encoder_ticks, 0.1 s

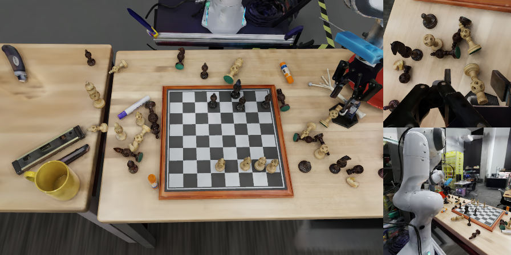R joints 29 5 11 -127 -47 131 -31, 501 279 114, 45 -34 -83, -88 -29 -36, 52. Camera 947 -159 844, -45 1 -89, 2 100 1
2374,2109,2172,605,1515,3538,1692,52

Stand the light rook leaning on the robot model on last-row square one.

2400,2103,2193,574,1473,3550,1757,52
